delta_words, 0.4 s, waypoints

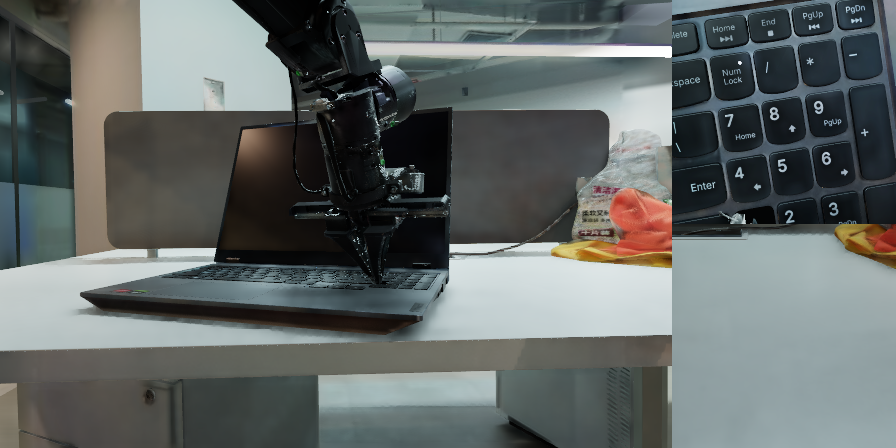R 300 -22 271, 5 21 98, 100 3 -6, 88. L 43 65 467, 19 92 35, 88 0 -47, 0. Camera 97, 0 2 100, 100 1 0

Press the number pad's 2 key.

R right 0 L right 13 up 6 near 3 tipnear 1 cw 1 tipleft 1
